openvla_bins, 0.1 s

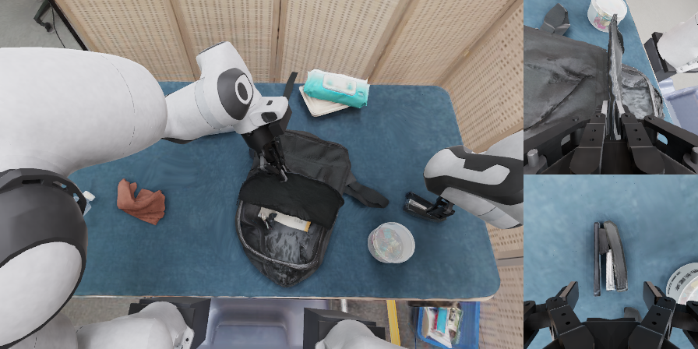R 475 68 773, -1 36 93, -52 79 -32, 72. L 50 -2 716, 45 74 51, -27 65 -71, 8. Camera 841, 1 -36 -93

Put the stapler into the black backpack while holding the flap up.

130 131 133 128 128 127 217 128 128 128 128 128 128 0
